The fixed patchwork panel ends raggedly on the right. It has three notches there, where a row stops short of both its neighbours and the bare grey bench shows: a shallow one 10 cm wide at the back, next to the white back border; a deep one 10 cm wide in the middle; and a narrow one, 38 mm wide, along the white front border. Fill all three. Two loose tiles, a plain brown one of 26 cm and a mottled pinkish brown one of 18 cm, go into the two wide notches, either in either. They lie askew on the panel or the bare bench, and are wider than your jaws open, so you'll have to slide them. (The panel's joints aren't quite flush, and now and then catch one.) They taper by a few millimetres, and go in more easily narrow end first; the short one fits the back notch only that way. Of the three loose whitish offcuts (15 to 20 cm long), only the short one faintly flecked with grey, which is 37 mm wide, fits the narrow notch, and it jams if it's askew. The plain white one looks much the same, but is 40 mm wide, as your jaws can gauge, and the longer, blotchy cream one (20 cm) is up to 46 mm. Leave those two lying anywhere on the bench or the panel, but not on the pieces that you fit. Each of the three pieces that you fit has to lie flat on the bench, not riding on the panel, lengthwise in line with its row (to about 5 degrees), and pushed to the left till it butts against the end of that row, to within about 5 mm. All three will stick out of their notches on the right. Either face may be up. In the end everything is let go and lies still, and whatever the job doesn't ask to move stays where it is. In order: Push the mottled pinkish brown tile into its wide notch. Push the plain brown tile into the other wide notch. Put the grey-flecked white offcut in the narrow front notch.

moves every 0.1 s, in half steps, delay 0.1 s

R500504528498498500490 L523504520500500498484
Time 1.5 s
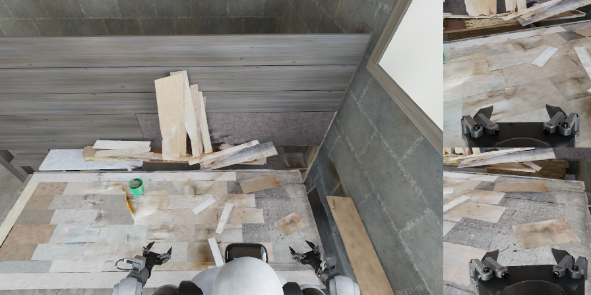C548 R589785352476558578596501529090e590745206 L428786352521559578597500474090e427737204

R500508558498498502490 L543508541498500496484
R501506574500496502492 L559506552498504496489e453538549
R501506548e565506544 L542502537e452512535
R501506548498498500489e571496547 L542506533500504496484
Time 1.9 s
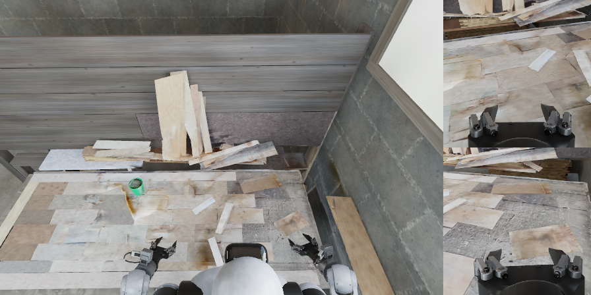C548 R589786362474559577595502530081e598751216 L435788359522560577597498474075e422743210

R500514556496496500489 L549510541498502496484
R501510572498496502492 L557510552498502496488e458540563
R503508548e557496552 L540504537e451512547
R501508548498496500489e561488552 L540508533498502496484
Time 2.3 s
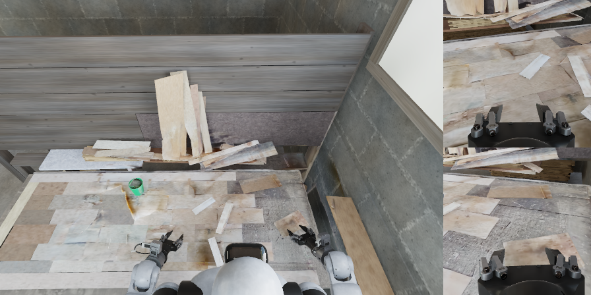C548 R589788373473560575595503532070e611752228 L444789367524560576596496473059e414749220

R500514558496496500490 L547512541498502496484
R503512572498496500493 L557510552498502496489e432512586
R503510546 L538508533e440494564
R503510546498498500489e546478555 L540508533498504498484
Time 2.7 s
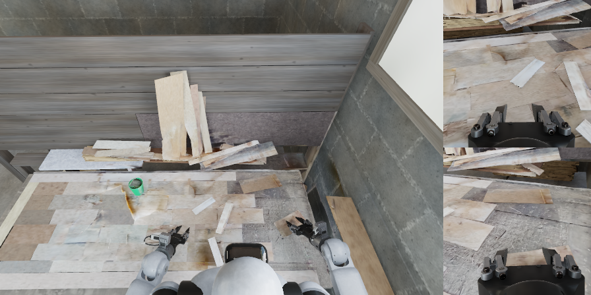C548 R589789385470561574594504535061e622751240 L452791375525560576596493473043e405751233

R500512560496498502489e555472572 L547512541498502496484
R505512571496496500492 L555512552498502496489
R505510546 L538508533e467502568
R503510548498498500489e532476556 L538508535500502498486e480508563
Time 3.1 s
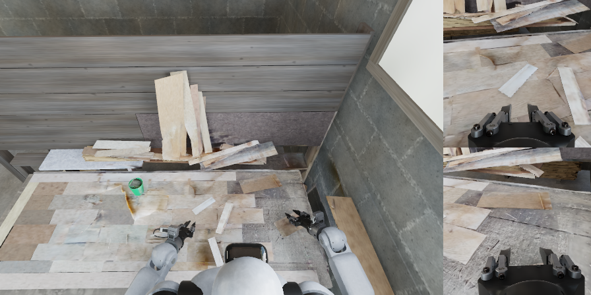C548 R589791395469562572593505536050e629748252 L460792382527561575596490473028e400755245

R500512560498496502489e537470571 L545512541498502498486
R507512571498496500492 L555512550498502496490
R505510546 L538506537e492508564
R505508548498500500489e516482555 L538506535498502496493e492506564
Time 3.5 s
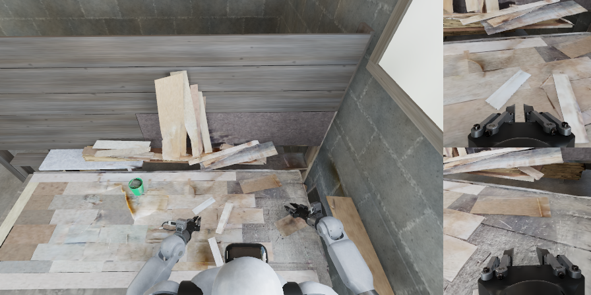C548 R589792407466562571592506538040e634745266 L470794391530560574595488472015e399759260

R502512560496498502489e515480571 L543508543498502498493
R509512573496496500492 L555508552498502496495
R505510548 L538506535e504506560
R503508548498500500489 L536506536498502498500e500500562
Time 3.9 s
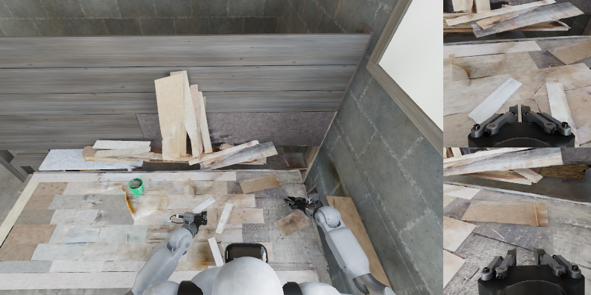C548 R590794419465563569591508540029e636744279 L479795398532560573594485471005e402763272

R502512560498498500489e500488566 L543508543498502498500
R503508574498496502492e497482578 L555508552
R511510547 L536506534e508500557
R507510549498500500490 L536506536498500498495e502490562
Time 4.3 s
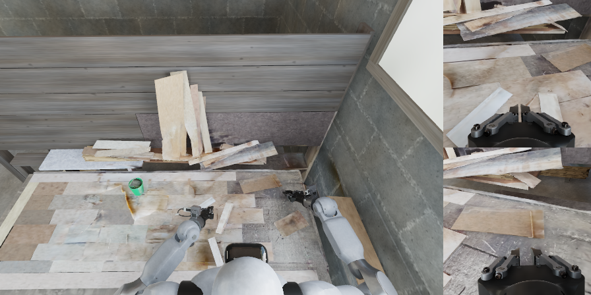C548 R590795430463564567591509542019e634743291 L487796406534560572594483470004e406766284

R502512560496498500490 L541506545496502498495
R501508572498496502493e481488579 L555506552
R507506551e494478554 L536504536
R509514545 L536506534498500496500e504484556
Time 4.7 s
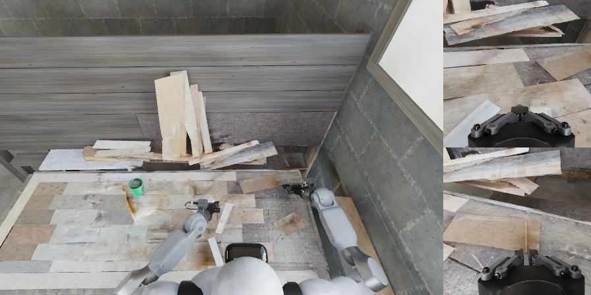C548 R590797441461564566590510543008e631743303 L496797415536561571593481470000e410766296

R503518552496498500500 L543506545e505478569
R502516564 L547506553498502500500
R507510545 L536506534
R508520535498500500492 L536506534498502496500
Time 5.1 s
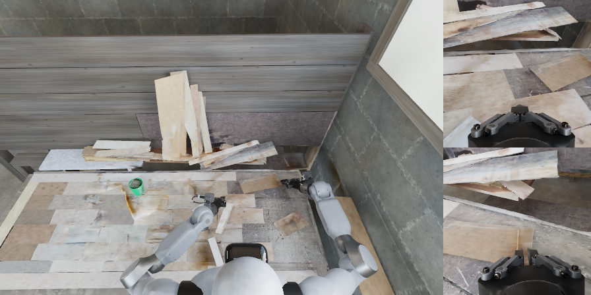C548 R590799451460565564589510545008e627741313 L504798422537561570593479470000e413764306

R504528536498498500492e477484549 L545506543e520480559
R503532542498498502500e470484556 L555504552498500496500e525472572
R506524526 L532504538
R507514511 L534510534498500498500
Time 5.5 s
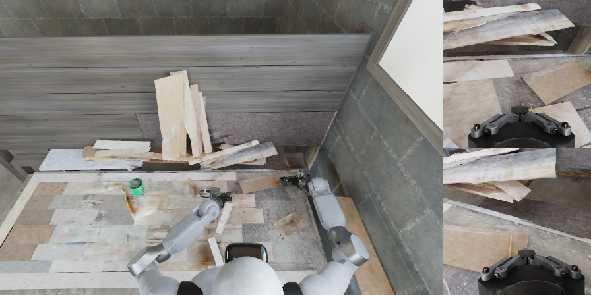C548 R590804459458565563588512546000e622739322 L513798431540561569592475469000e418761317

R504504502 L539514539e525480548
L543510541498502498500e524472554
L528508534
L522514524
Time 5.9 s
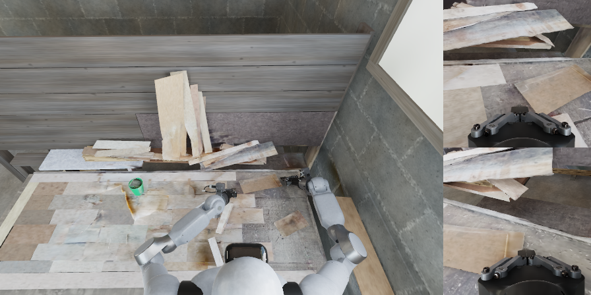C548 R591805460459566563588512545000e621739324 L521800438541561568591474469000e423758326

Re506488502 L519518517498500498500
Re508486503 L515518515e504480524
R506500498 L509512515e498476526
L507510513
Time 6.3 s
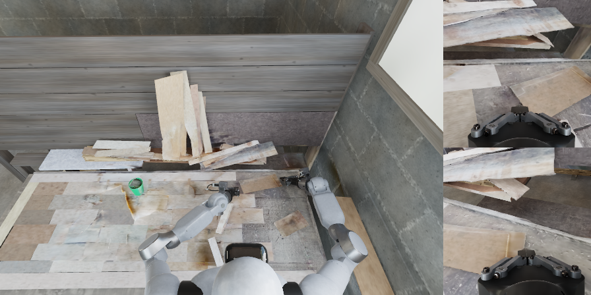C548 R590805460459566563588512546000e621738324 L525803441542561567591472469000e426757330

L505512508
L510510507
L508508507e501486514
L509506509500500498500e499484516
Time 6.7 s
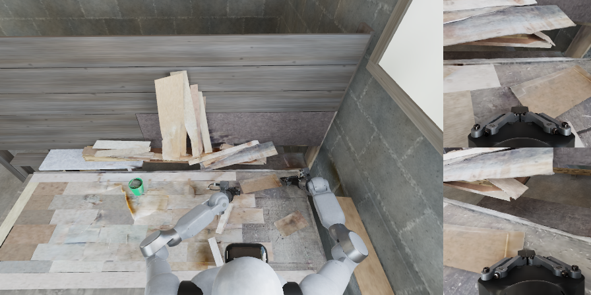C548 R591805459459566563588512545000e621738324 L526805443542561567591472469000e427755332

L503506508
Re506488504 L500506504
Re504488504
hold
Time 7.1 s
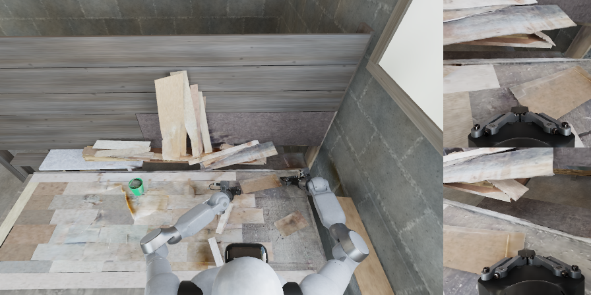C548 R591805460459565563588512545000e622737324 L526806444542561568591472469000e427753334

hold
hold
hold
hold
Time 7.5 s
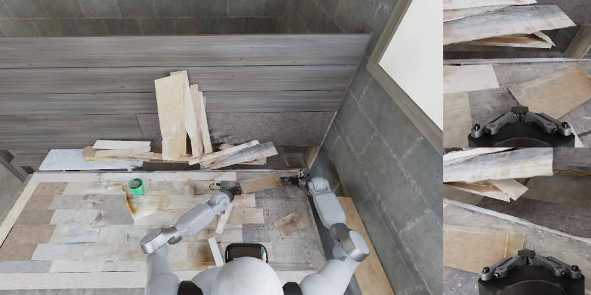C548 R591805459459566563588512545000e622736324 L527806444542561567591472469000e428753334

hold
hold
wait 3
R500506500 L502504500
R500510498 L504510500
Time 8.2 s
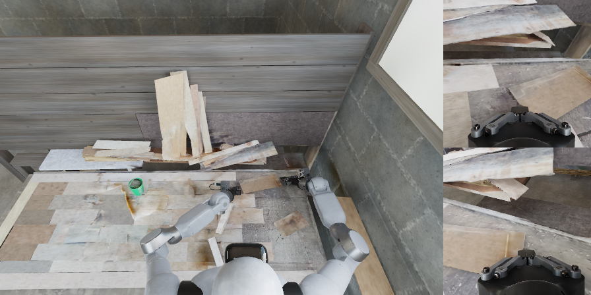C548 R591805460459566563588512546000e622736324 L527806444542561567591472469000e428753334

R502514498 L504512498
R500514496 L502512498
R500512496 L500510498
R500512494 L498510498e492492505
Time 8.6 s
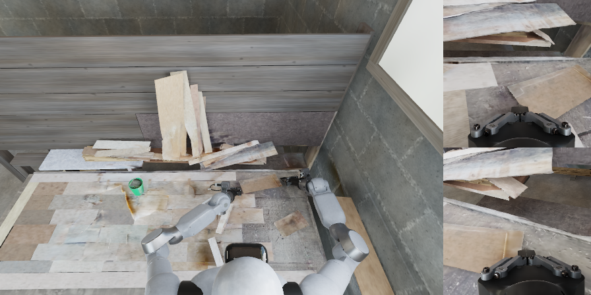C548 R591806460459565564588511545000e622736324 L528807444542560567591472469000e429754334

R500512494 L496510496e490490505
R500512494 L492508497
R500508496 L494506500
R500508496e504492502 L496504498
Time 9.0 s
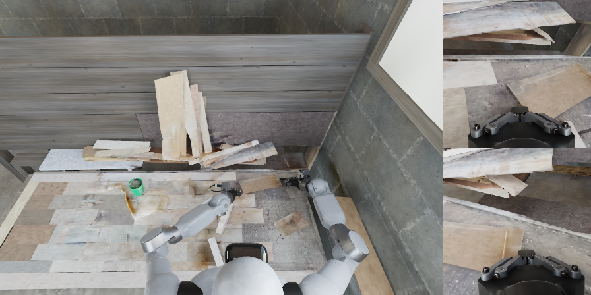C548 R591807459459565564588511545000e622737324 L528808444542560568591471469000e428752335

R500506498e504492502 L496504498
R504504498 L496504498
L496504500
L496504500
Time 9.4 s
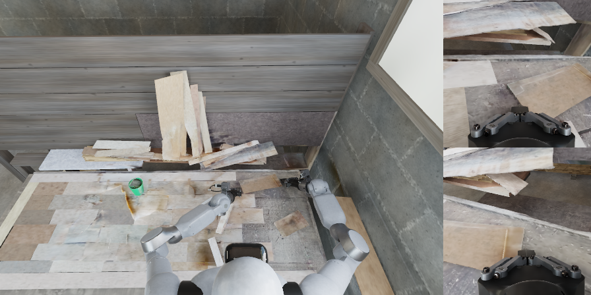C548 R591808459459565563588512546000e622736324 L528808444542560568591471469000e428752335

L496504500
L496504500
L496504500
L496504500
L496504500
L498504500
L498504500
L498504500
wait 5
R500504498
hold
hold
hold
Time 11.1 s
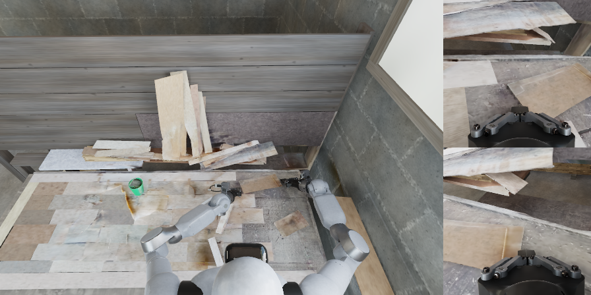C548 R591808459459565563588512546000e622736324 L528808444543560568591471469000e428752335

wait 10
R500502500
R502504498
R502504498
R502504498
R502504498
R502504498
R502504498
R502504498
R502504498
R502504498
R502504498
R502504498
R502504498
R502504498
R502504498
R496500500 L502500502
R490496503 L508498503
R486496501 L510496503
R484496499 L514496501
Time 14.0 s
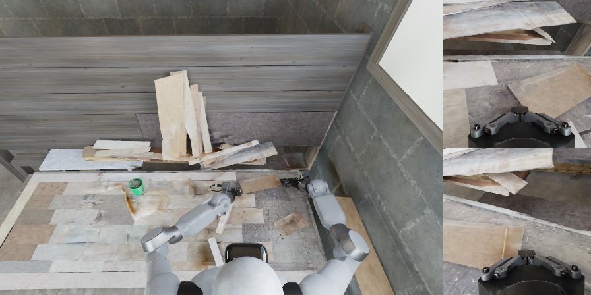C548 R591808459459566563589511545000e622736324 L528808444542561568591472469000e428752335

R486496495500502500500 L514496499500504498500
R493496491 L512496499500506498500
R495496484500506502500 L508496499500510498500
R497496478500510502500 L506496498500512498500
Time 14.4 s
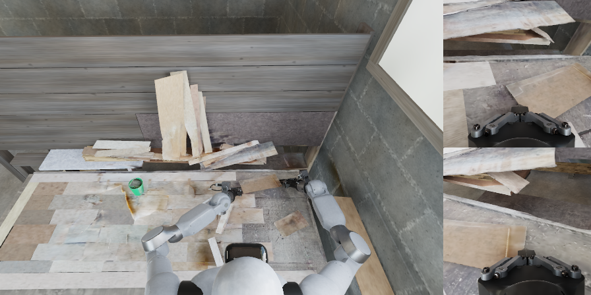C548 R590808457461566564590511543000e624737322 L529808444544561567590472467000e428752335

R494496474500510502500 L502496498500512500500
R492496473500510502500e524494470 L502496498500512500500e485476513
R488496473500508502500e524490474 L500496498500512500500e483476513
R486496473500508500500 L498496500502512500500
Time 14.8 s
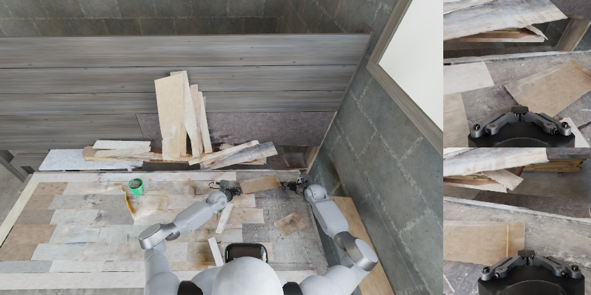C548 R591808453467566567593511535000e628737315 L528808444549561562587472459000e425749337

R484496475500508500500 L496496500502512498500
R482496477500506502500 L496496502500510498500
R483496485 L498496502
R483496489500502502500 L498496502500504500500
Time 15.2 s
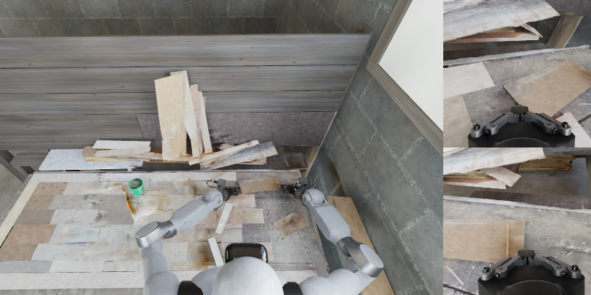C548 R590808448472566569595510529000e631737310 L527808444554561559584471453000e423746338

R483496489500504502500e510488495 L498496500500506500500e491480509
R481496489500504502500e510484495 L496496500e489478511
R483498489 L498496500502504500500
R480496493502500502500 L496496500
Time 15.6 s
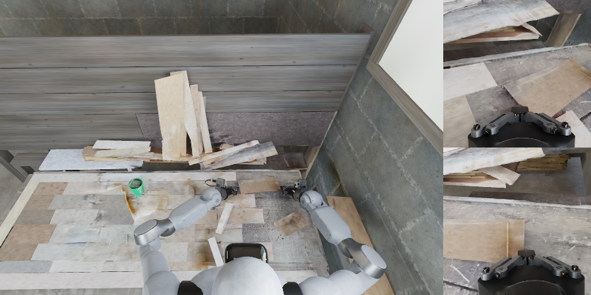C548 R589808446474566570596511525000e632736309 L526808444555561557583472451000e421743339

R480496495 L496496500500504500500
R482496497
R484496497
R488496499 L504496500
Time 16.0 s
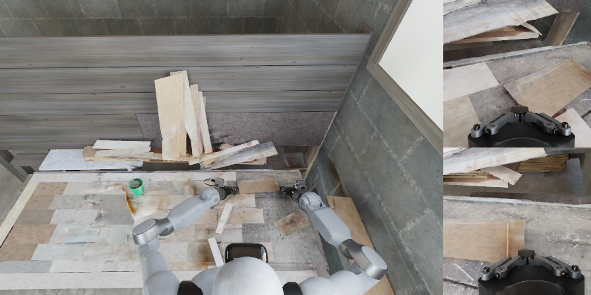C548 R588808445475566571596510525000e632736308 L525808444556561556582472450000e420742339

R488496499 L504496500
R488496499 L504496500
R488496499 L502496500
R488498499 L502498500
R490498499 L504498500
R494498502e502492506 L506498498
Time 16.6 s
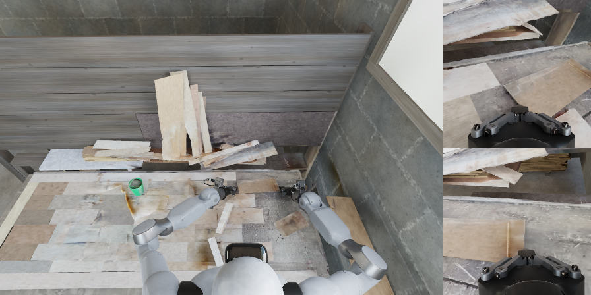C548 R587808445474566571596511525000e632736308 L524808444555561557582472450000e420742339

R494498502e502492506 L506498498
R496498502 L506498496
L508498497
L508498497
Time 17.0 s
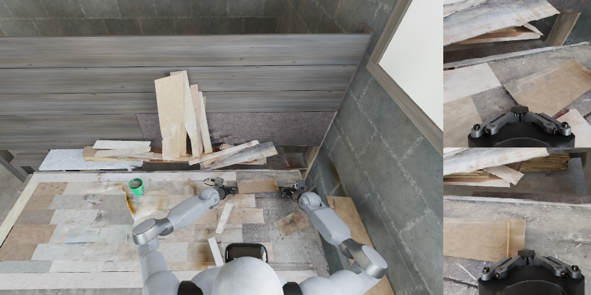C548 R587808445474566571596511525000e633735308 L524808444555561557582472450000e420742339

L506498496
L506498496
L506498496
L506498496
L506498496
L506498498
L506498498
R496498498 L504498496
R494496496 L502498494
R489496489 L498498494
R485496487 L494498494
R479496485 L486498495
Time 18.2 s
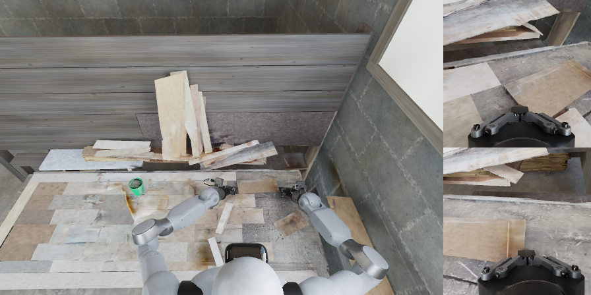C548 R587808444474566571596511525000e633735308 L523808444555561557582472450000e419742339

R473496484e506488498 L482498497
R473496488e506488502 L482498499
R475496490 L484498499
R478496493 L486498499e486486501
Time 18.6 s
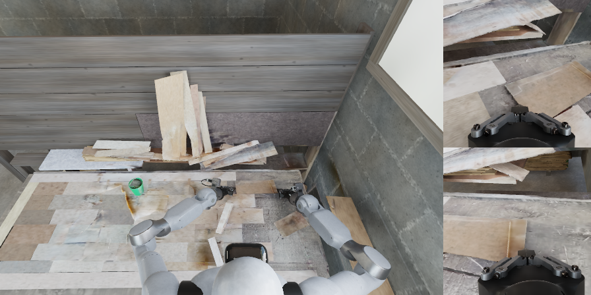C548 R583808441474566571596511525000e634734307 L520808443555561557582472450000e417741338

R486496497 L494498500e490484503
R486496497 L494498498
R484496497 L492498497
R482496497 L490498499
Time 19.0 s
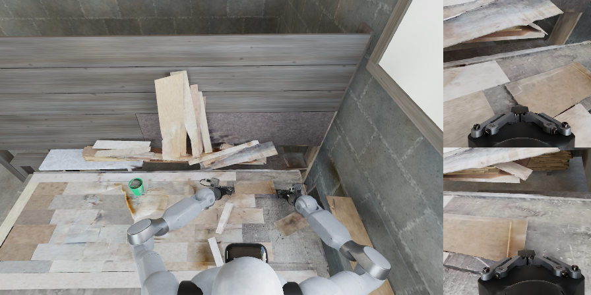C548 R581808440474566571596511525000e634734307 L518808443555561557582472450000e415739338

R486496499e501488508 L494498500
R486496501e501488510 L494498500
R486496499 L494498500
R488496499 L496498500
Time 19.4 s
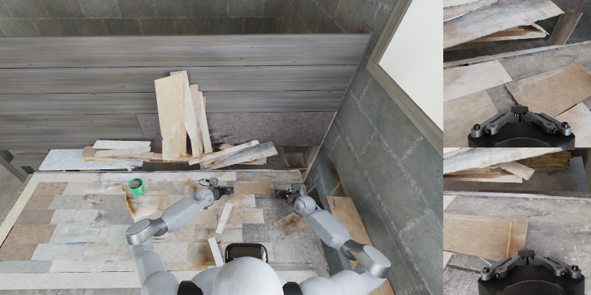C548 R580808440474566571596511525000e635732307 L517808443555561557582472450000e415739338

R490496499
R492496501
R492496501
R492496501
R492496501
R494496502
R494496502
R494496502
R496498502
R496498500
R496498500
R496498500
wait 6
R496500502 L494498498
R494500502 L484496499
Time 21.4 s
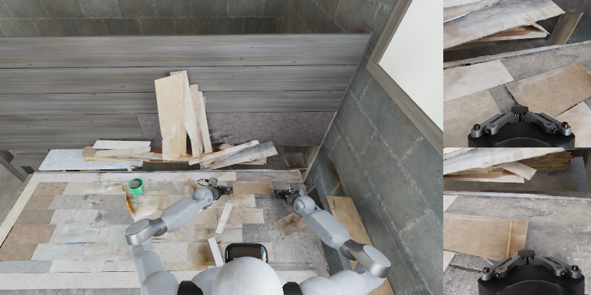C548 R578808440474566571596511525000e634732308 L516808443555561556582472450000e414739337

R486500501 L478488501
R482500501 L474480500
R480502501 L476474504
R488504501 L473476508
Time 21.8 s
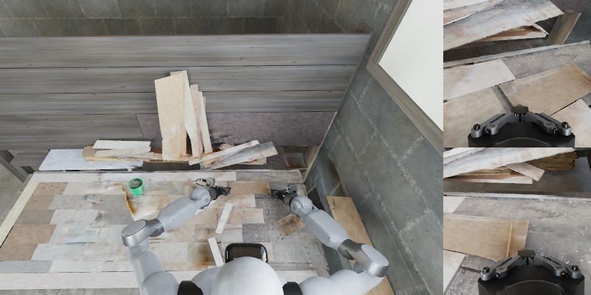C548 R572808439472565570595513527000e634733309 L513806442557561555581471449000e411737336

R506504502498504496500 L467480512
R510506501498504496500 L469484512
R516504503 L475486512
R518504505e504488506 L477490512
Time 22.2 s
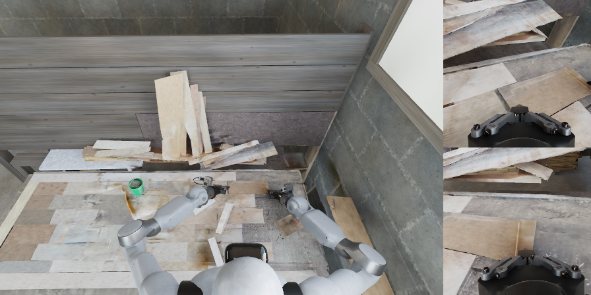C548 R568808439471565570595513527000e632734310 L511803442557561555581471449000e408735335

R520504503e504486506 L475490510e488480501
R522504505500504496500 L475490510e486478503
R522504505500504496500 L473490512
R524504506500504496500 L479494511
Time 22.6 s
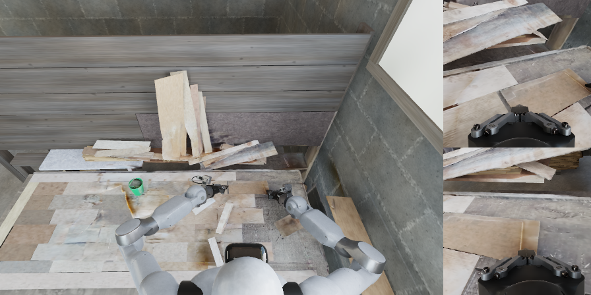C548 R566808439471565570595513527000e632733311 L509801442557561555581471449000e407733336

R522504505500504496500 L481498511
R522504503500506496500 L483500509
R522504503500504496500 L483502511
R522504503e504490502 L483502511
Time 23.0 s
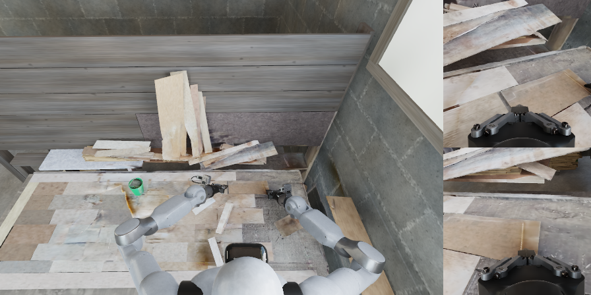C548 R566808439471565570595513527000e632733311 L508800442557561555581471449000e406732335

R526504506 L487500509
R530504506500506496500 L491500507
R532504506500506496500 L494500506
R522504503 L496500502
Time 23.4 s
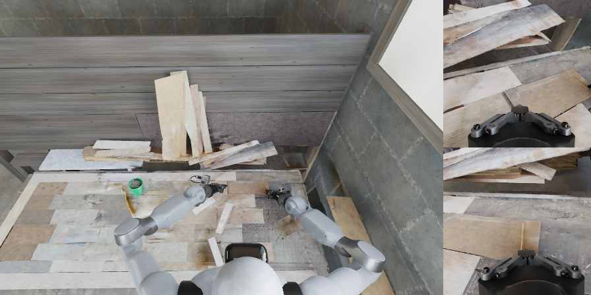C548 R567808439472565570596513526000e632733312 L507800443556561556581472449000e406732335

R514502503
R512502501
R508502501
R504502500
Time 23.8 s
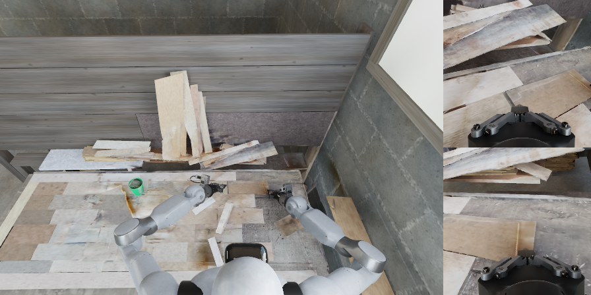C548 R568808440473565571596512525000e633732311 L506800443556561556582472450000e406732335

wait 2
R500496500
R498490502
R507490511498498506500
R511492521495496514500
R524492530495496516500
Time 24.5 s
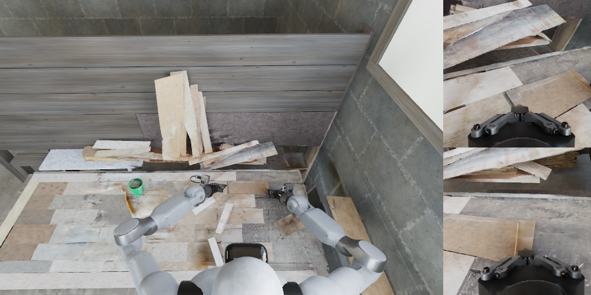C548 R569808440472566569596513526000e633732312 L507800443556561556582472450000e406732335

R522492532497496516500
R511494521497498510500
R501498510
R488500505
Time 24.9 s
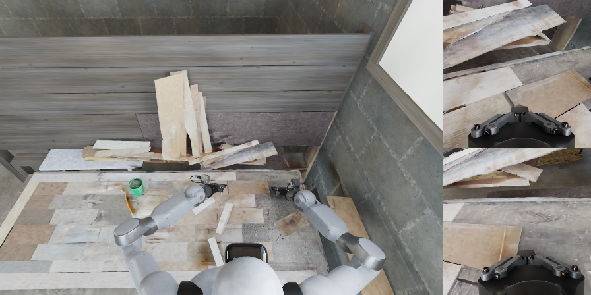C548 R575808444465566566594523527000e632731314 L507800443556561556582472450000e406732335

R486502503
R486502501e499492508
R482502499e499490508
R482500499
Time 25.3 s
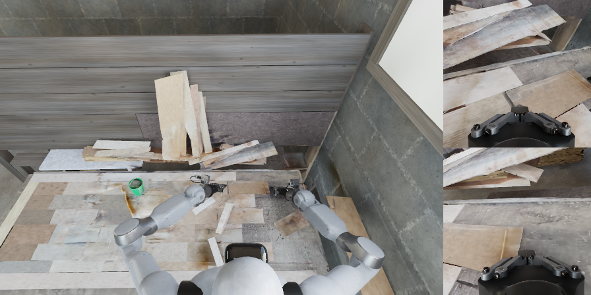C548 R574808445465566567593523527000e632731315 L507800443556561556582472450000e406732335

R478500499
R474500496
R470500496
R470500496
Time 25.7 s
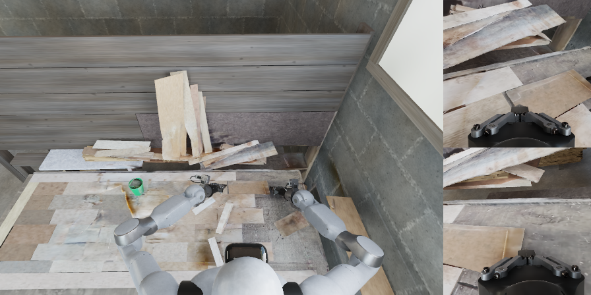C548 R573808445465566567594523526000e631730316 L507800443556561556582472450000e406732335

R472500496
R476500494
R478500495
R478500495
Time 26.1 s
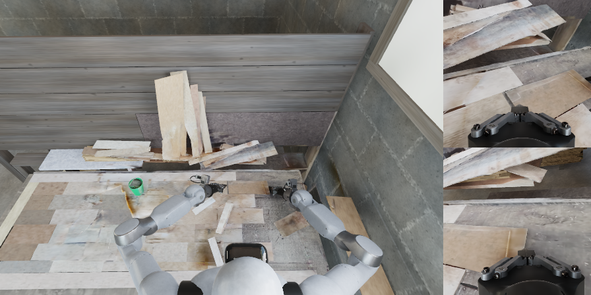C548 R571808445466566567594522526000e631731316 L507800443556561556582472450000e406732335

R480500495
R480500495
R486500495
R490500497
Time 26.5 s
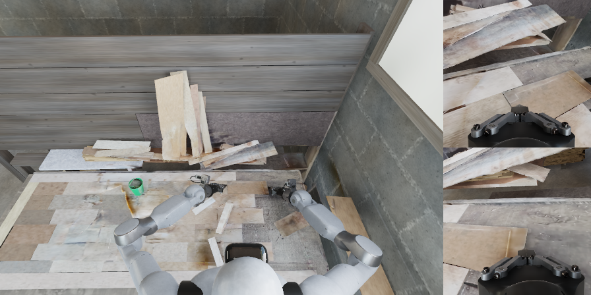C548 R570808445465566567593523527000e631731316 L507800443556561556582472450000e406732335

R494500498
R494500498
R494500500
R494500500
R494500500
R494500500
R496500500
R496500500
R496500500
R496500500
R496500500
R498500498 L518500475496496498500
R502500498 L535500452490492497500
R504498498 L550498435486492497500
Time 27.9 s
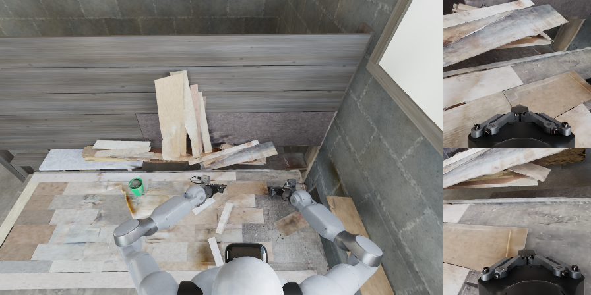C548 R569808445464566567593523527000e631731316 L507801441554562557583471453000e406733335

R506488496 L552496435488492497500
R506478494 L554496436488494495500
R506468494 L552498435486494495500
R527462482505496492500 L546496441488492497500
